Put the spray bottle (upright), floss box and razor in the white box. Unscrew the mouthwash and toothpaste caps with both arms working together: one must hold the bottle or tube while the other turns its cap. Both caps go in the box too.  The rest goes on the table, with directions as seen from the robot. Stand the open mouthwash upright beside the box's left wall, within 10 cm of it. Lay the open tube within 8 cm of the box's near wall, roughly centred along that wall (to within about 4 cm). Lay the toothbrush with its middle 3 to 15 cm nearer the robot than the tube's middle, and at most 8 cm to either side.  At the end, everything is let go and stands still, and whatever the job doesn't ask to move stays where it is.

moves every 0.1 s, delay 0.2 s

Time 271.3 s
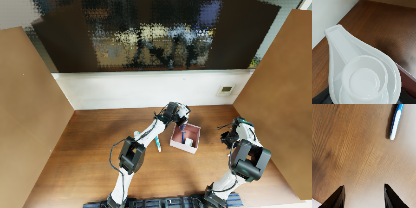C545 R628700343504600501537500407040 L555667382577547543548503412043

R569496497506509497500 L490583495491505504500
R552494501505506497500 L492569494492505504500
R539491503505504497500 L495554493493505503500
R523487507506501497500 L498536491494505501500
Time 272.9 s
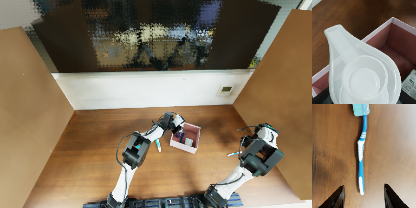C545 R654701340505600504524503403040 L552694383578551536543499410043

R501498501
R501498501
R501498501
R500498501
R500498500
R500498500
hold
R500498500
hold
R500505501500500500495 L500499500500499500530
R501511502500500500495 L500499500500499500530
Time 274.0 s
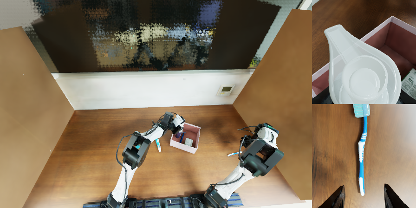C545 R655701340505600505524503403040 L552694382578552536543498410043

R502526504500500500493 L500499500500499500515
R501541503
R496554499496500505500 L494497498
R493562496494500507500 L488494495
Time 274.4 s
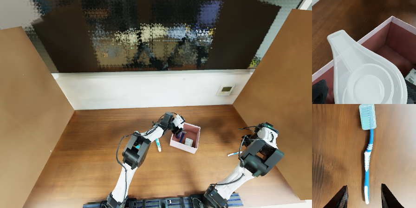C545 R659702344512599511524507403032 L552694382578552536543498410072

R489559494493500508500 L472488487
R488550492494500508500 L458479481
R488536492494500507500 L449472473502497499500
R488528492495500506500 L447472465503496499500
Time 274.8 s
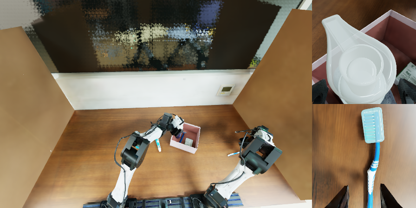C545 R660714345511599510524507403032 L546694379577553536544497410072

R488525492495500506500 L449483451501492500500
R488524492495500506500 L450493443500488501500
R488524491495500506495 L449500440498484502500
R488524491495500506495 L447502442498481502500
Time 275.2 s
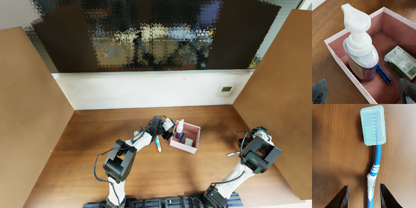C545 R660715345511599509524507403032 L529685364575551542550499413072

R489521493496500505492 L447503444498480502500
R493513496497500503492 L447504445498479502500
R498504499499500501492 L448505444497479502500
R500500500500501500492 L448508443497479502500
